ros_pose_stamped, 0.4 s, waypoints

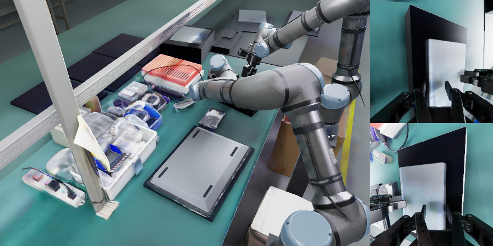R 426 -497 69, 11 49 -87, -20 -84 -50, 48. L 451 -385 70, -12 -56 -82, -19 -80 57, 48. Camera 108 835 936, 35 -67 -66, -89 -45 -1
right_pose: {position: {x: 0.4259, y: -0.4965, z: 0.0689}, orientation: {x: -0.960, y: 0.111, z: -0.026, w: 0.256}}
right_gripper: {position: 0.0484}
left_pose: {position: {x: 0.4514, y: -0.3846, z: 0.0696}, orientation: {x: 0.948, y: -0.108, z: -0.031, w: 0.297}}
left_gripper: {position: 0.0480}

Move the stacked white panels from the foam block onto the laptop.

right_pose: {position: {x: 0.4277, y: -0.4925, z: 0.0722}, orientation: {x: -0.960, y: 0.111, z: -0.028, w: 0.256}}
right_gripper: {position: 0.0486}
left_pose: {position: {x: 0.4505, y: -0.3901, z: 0.0725}, orientation: {x: 0.948, y: -0.109, z: -0.031, w: 0.298}}
left_gripper: {position: 0.0486}
